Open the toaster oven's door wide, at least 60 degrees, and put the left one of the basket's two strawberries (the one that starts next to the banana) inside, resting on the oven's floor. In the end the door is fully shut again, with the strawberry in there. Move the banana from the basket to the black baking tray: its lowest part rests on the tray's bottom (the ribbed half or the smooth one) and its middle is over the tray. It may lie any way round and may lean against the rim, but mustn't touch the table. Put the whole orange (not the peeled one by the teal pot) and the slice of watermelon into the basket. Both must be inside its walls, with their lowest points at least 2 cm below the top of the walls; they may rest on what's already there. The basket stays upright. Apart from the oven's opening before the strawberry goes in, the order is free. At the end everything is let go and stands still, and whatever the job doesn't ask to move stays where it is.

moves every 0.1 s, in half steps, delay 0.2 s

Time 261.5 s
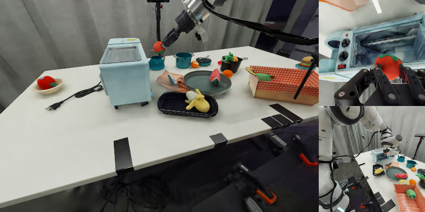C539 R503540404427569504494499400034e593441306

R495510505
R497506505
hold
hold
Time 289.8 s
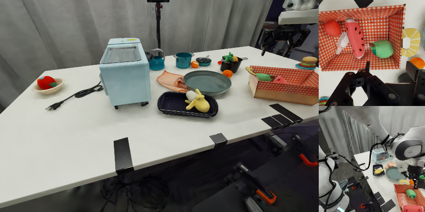C539 R625549398512598515409505542074e610428285

R438510573517532482500
R439510577517532482500
R440510580516532480500
R440510580516532480500
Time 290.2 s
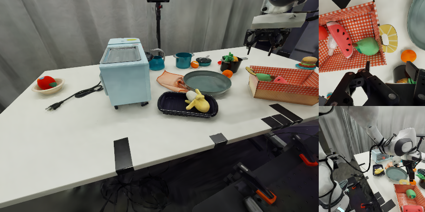C539 R613549405520596520416506554074e606430289

R440514580516532478500
R443516580514532479500
R469514564510524481500
R481524563508522482500
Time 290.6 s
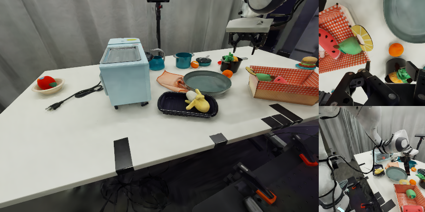C539 R602550412527593525423505564074e602432294

R492532559506520482500
R496536558506518482500
R502530549505514485500
R507530543503510487500
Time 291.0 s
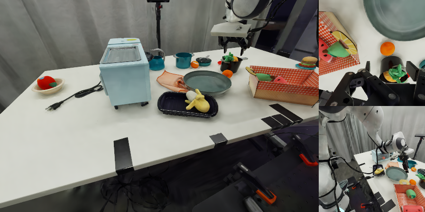C539 R595553418532591526429505570074e598436300

R514528538503508487500
R518526535503508487500
R515526534503506487500
R513526532502506489500
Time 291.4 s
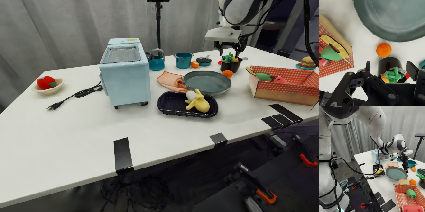C539 R593557421534590526431505572074e595439304

R513524530502506489500
R513524530504506489500
R513524530504506489500
R512520528504504489500
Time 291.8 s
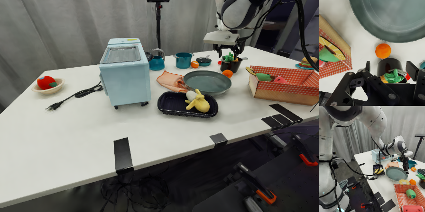C539 R593559423535590526432506573074e594441307

R514514526504504491500
R515510523504504491500
R515506521504504491500
R515506521504504491500
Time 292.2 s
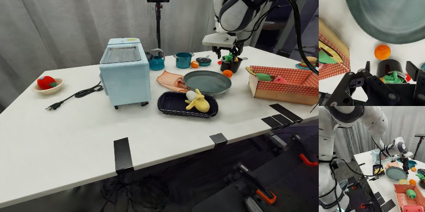C539 R593561424536590525432506573074e593442309

R515506521504504491500
R512506518502502491500
R509506512501502494500
R505504505
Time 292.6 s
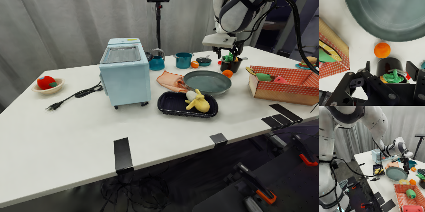C539 R594562426538589527433506574074e593443309

hold
R502496498
R501494496
R501496496
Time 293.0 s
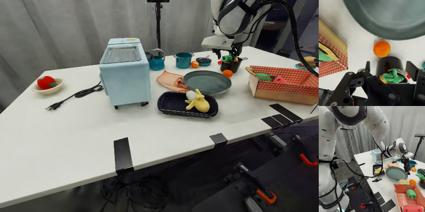C539 R594563427540588527434507574074e592444311

R501498494
R501498494
R499498494
R499498494
R499498496
R499498494
R507522503502500498500
R514546509505500495500
R524568517507500494500
R526586527507498494500
